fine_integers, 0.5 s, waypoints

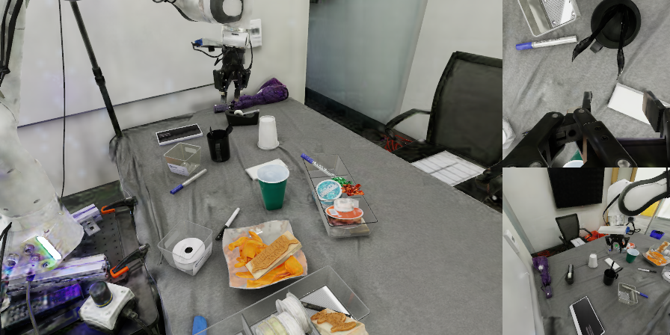R 590 174 257, -22 -4 -98, 94 27 -22, 50. Camera 227 -704 632, 36 74 -57, 88 -47 -5
59042,17383,25666,-17914,-23836,2475,5023

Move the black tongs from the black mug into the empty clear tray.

60343,18434,20961,-20456,-21738,2341,5004
